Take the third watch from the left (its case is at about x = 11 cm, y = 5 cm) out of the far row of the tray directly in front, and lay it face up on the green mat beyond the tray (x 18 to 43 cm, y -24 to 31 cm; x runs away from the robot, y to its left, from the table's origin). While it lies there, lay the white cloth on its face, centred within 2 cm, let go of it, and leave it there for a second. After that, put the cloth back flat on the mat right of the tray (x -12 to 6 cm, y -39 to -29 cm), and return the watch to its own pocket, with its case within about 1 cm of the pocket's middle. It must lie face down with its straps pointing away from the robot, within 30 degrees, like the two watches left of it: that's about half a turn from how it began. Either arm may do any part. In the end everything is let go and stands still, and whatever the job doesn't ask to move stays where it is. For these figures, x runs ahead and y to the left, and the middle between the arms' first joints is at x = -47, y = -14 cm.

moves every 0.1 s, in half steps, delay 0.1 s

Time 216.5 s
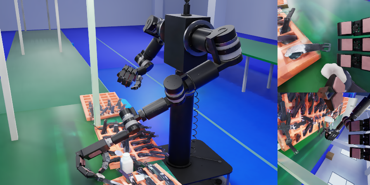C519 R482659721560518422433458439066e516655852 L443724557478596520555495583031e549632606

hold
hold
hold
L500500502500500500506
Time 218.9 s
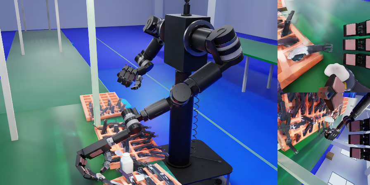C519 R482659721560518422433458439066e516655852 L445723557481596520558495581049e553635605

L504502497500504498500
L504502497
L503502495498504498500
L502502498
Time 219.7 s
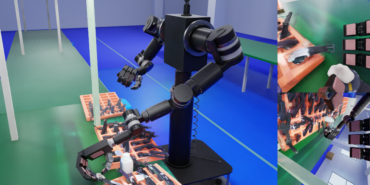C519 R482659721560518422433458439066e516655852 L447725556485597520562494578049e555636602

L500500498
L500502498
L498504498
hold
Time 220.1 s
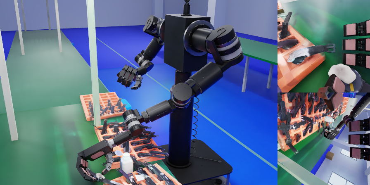C519 R482659721560518422433458439066e516655852 L447725556485597520562494578049e555636601

L498500498498502500495
L500502498500502500495
L500500498500500500495
L500498498500500500494
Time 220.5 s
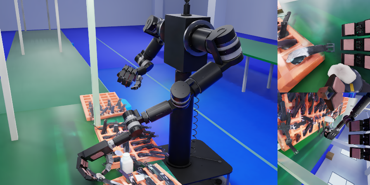C519 R482659721560518422433458439066e516655852 L447726555485597519563494578037e554635600

hold
hold
hold
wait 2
L500500500500500500494
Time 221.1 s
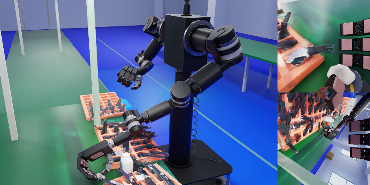C519 R482659721560518422433458439066e516655852 L447725555485597519563494577038e555635600

L500500500500500500494
hold
hold
hold
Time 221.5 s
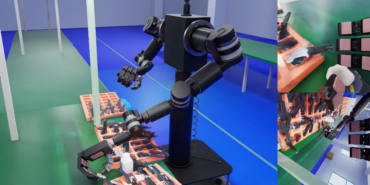C519 R482659721560518422433458439066e516655852 L447725555485597519563494577032e554635600

hold
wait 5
L496500501502500502493
L492500499503500506493
L495498497
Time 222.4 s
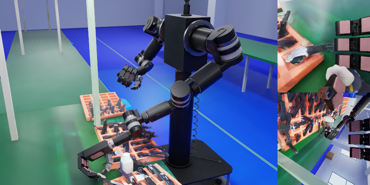C519 R482659721560518422433458439066e516655852 L446725556483596521563494577025e555635599

L497500496502500502500
L496502499505498503500
L493498497
L494498501
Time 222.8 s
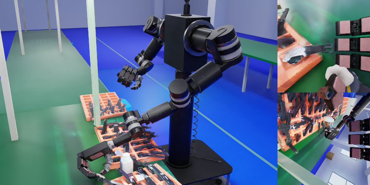C519 R482659721560518422433458439066e516655852 L445726555481596523562494578024e554635597

L494498503
L496498503e499496492
L496498503e501496492
L497500505
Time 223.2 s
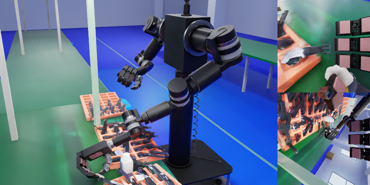C519 R482659721560518422433458439066e516655852 L444725556482596522563495578024e553634597

L496500503
L496498501
L496498501
L496498503
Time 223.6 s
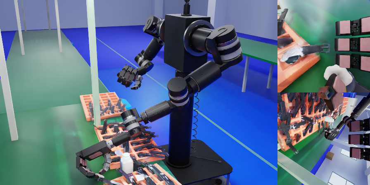C519 R482659721560518422433458439066e516655852 L443725556481596523563494578024e553633597

L496498503
hold
L496498503
L496498503
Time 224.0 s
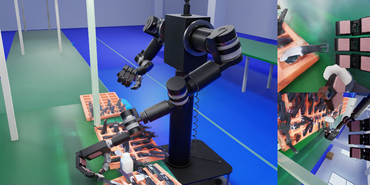C519 R482659721560518422433458439066e516655852 L443725557481596522563494578024e552633597

hold
hold
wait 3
L500500500500500502507
L500500500500500502507
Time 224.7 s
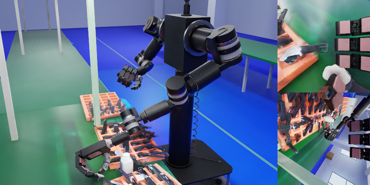C519 R482659721560518422433458439066e516655852 L442725557480595523563494578030e552633597

L502500500500500500507
L500498502500500500505
L501498504502500500507
L500498502500500500506
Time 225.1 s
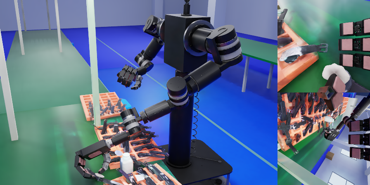C519 R482659721560518422433458439066e516655852 L443724557481595523563494578041e553633598

L502494502500500500509
L505492503500500500507
L504496501
hold
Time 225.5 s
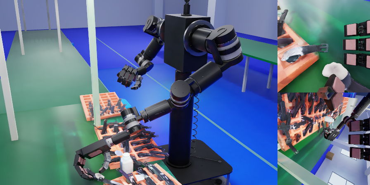C519 R482659721560518422433458439066e516655852 L443724558481596523563494578050e554634599

L500496498
L500496498
hold
hold
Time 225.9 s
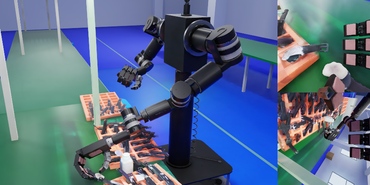C519 R482659721560518422433458439066e516655852 L443723558481596523563494578050e554634599

hold
hold
hold
hold
